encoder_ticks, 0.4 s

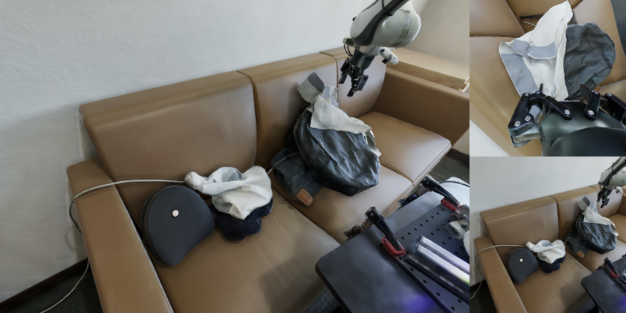R joints -18 39 -4 -102 7 151 -96, 647 -264 376, 16 -6 -98, -91 38 -17, 88. Camera 99 570 754, 64 -38 -66, -47 -88 5
1844,2495,1997,882,2125,3761,955,88

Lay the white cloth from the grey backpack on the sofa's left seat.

1847,2540,1999,888,2129,3804,961,88
